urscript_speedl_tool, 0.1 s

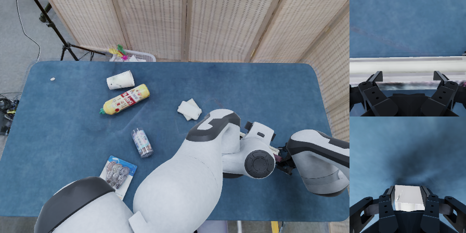R 413 850 172, -25 94 24, -47 10 -88, 43. L 272 802 218, 22 88 41, 88 0 -48, 85. Camera 877, 0 93 37, 100 0 0

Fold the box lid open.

speedl(in_tool([0.000, 0.000, 0.000, 0.00, 0.00, 0.00]), a=5) # right
rq_move(245) # right
speedl(in_tool([-0.006, -0.004, -0.012, 0.00, 0.00, 0.00]), a=5) # left
rq_move(0) # left
